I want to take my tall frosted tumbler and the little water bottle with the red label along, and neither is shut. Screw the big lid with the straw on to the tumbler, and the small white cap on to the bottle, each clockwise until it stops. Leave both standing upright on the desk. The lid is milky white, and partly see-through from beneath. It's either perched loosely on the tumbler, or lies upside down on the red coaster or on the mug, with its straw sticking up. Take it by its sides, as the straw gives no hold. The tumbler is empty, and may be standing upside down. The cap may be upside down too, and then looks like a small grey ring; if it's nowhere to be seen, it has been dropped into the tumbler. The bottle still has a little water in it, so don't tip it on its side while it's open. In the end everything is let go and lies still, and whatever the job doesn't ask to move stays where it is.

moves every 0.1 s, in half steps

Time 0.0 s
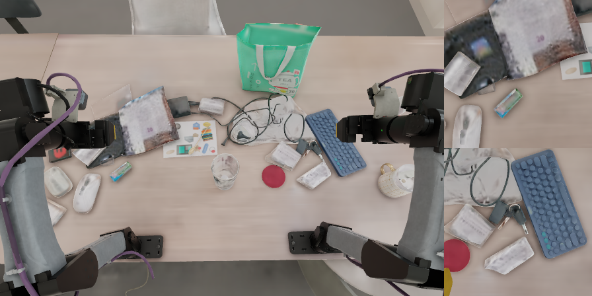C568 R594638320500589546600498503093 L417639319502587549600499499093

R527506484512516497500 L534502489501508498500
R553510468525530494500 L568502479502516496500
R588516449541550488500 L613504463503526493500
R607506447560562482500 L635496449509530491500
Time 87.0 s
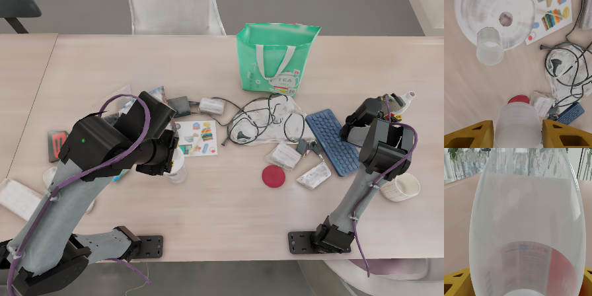C568 R667692368594506534534498406059 L472639303522593530524466591027

R499502497500500500484
R499502497500500500492
R501502498500500500492
R498502499500500500492
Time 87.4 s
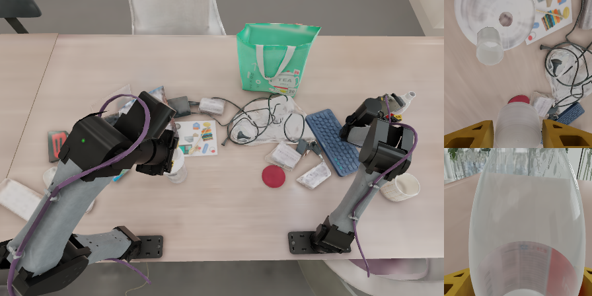C568 R667692368594506534534498406058 L472639303522593530524466591027

R498502499
R498500499
R501500498
R481472498500492500490
R462444495500484500490
R419418493499462502490
R388392494502446501490
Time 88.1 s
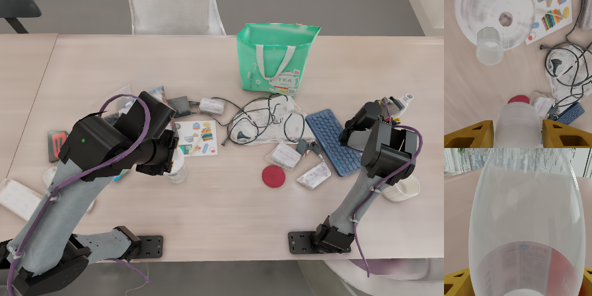C568 R664692365592510539539495408058 L472639303522593530524466591027

R351374507507426499490
R331366520512414497490
R320386516512404499490
R312408509509400500490
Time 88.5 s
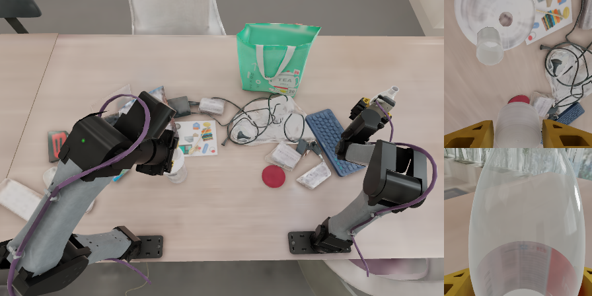C568 R638677362566512574575497433058 L472639303522593530524466591027

R309424496506400501490
R306426490506400501490
R308428485509404500490
R311430479511406501490
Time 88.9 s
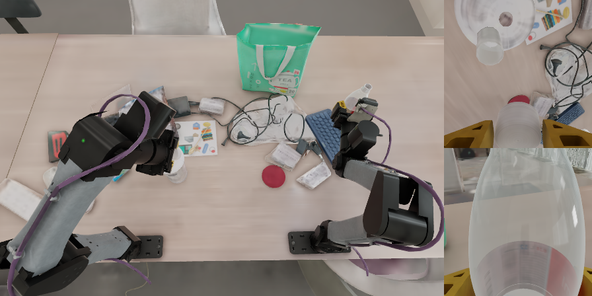C568 R614671360531513594595499469058 L472639303522593530524466591027

R312440473511408501490
R312448467511410501490
R313454460511412501490
R315458452511412501490
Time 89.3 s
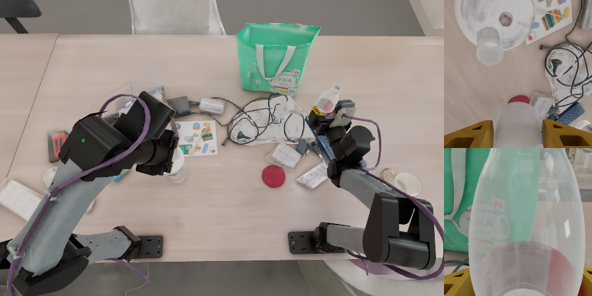C568 R584667355482512598598502518058 L472639303522593530524466591027

R320462441511412501490
R324464432511414501490
R329464421511414501490
R334464411513414502490
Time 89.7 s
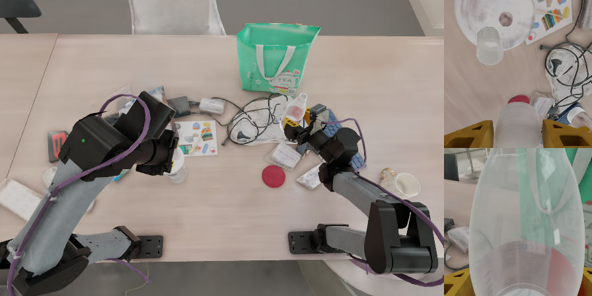C568 R558666347443511582582503557058 L472639303522593530524466591027

R344466400513414502490
R351468390513414502490
R360470379514414502490
R369474374514412502490
